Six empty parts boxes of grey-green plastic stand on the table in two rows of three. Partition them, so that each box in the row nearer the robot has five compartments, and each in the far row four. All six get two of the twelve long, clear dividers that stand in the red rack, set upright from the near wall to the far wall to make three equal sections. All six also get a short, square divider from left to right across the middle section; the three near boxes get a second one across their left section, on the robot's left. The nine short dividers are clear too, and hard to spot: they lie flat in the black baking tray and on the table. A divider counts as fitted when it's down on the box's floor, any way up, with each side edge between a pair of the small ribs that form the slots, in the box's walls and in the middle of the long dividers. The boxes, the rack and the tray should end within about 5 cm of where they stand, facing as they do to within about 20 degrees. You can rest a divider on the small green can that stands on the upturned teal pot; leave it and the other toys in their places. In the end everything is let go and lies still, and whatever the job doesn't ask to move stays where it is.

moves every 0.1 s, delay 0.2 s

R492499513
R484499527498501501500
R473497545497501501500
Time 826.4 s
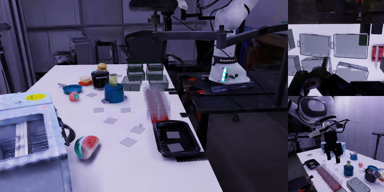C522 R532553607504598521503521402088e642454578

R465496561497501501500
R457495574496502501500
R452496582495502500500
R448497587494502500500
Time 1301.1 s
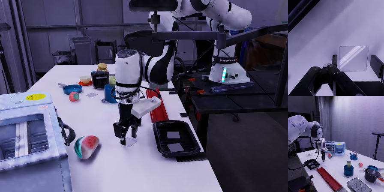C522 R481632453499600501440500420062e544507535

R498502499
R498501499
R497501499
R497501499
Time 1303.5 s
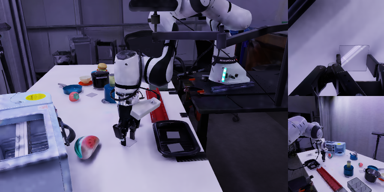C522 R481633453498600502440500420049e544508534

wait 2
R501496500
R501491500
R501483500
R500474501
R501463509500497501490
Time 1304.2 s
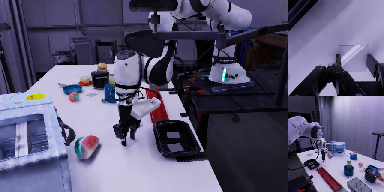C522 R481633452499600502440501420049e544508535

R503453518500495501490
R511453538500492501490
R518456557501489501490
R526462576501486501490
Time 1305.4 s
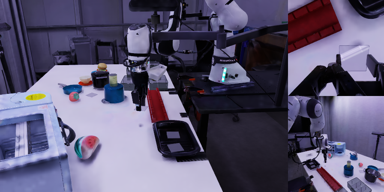C522 R494613495502600500469501405049e551472562

R503463602500476505490
R480463592500477505490
R463465583500477504490
R447469569500478504490
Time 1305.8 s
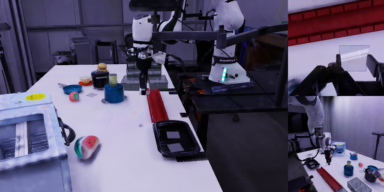C522 R497606523502600500492500400049e561461574

R439473558500479502490
R436475547500482502490
R435479539500483501490
R440485533500486500490
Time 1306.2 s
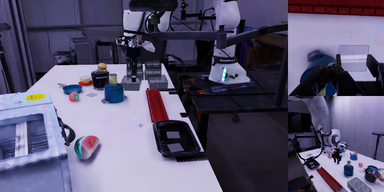C522 R481598545498600501512501401049e564459582

R444489531500488500490
R451494528500490500490
R456497526500491500490
R469505519501493501490
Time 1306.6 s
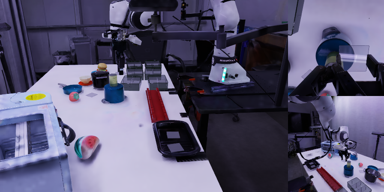C522 R465593554498600500524500403049e559462586

R481512514501495501490
R490511510502496501490
R494506508502497501490
R493500508503497502490
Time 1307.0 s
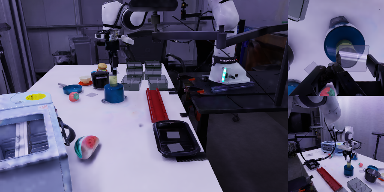C522 R457595558500600498528498404049e553467589

R493496509503497503490
R495496509503497503490
R495496509503497503490
R496497508502498502490
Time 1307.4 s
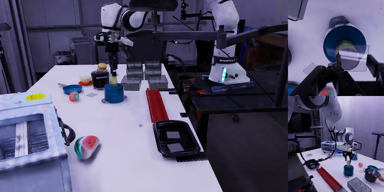C522 R457596558500600498529498404049e552468590

R497497505
R498497503
R500497501
R501497500
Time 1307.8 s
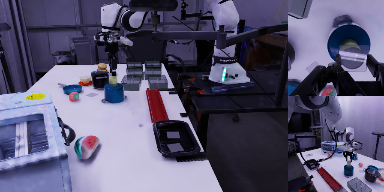C522 R456596560499600500530500405049e552468589

R501497500
R502498501
R503499501
R503500501
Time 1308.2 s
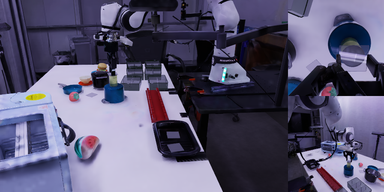C522 R455596560498600500531500405049e552468589

R503501500
R503501500
R502501500
hold
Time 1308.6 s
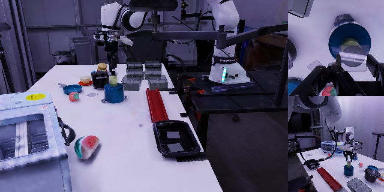C522 R455596560498600500531501405049e552468589

hold
R500501500
R500502500
R500502500500500500521
R499502500500500500521
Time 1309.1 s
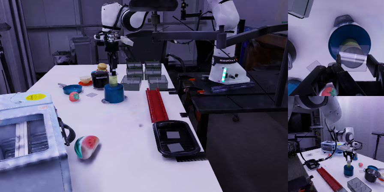C522 R456596560498600500531501405049e553468589

R499501499500500500521
R499501499500500500513
R499501499500500500505
hold
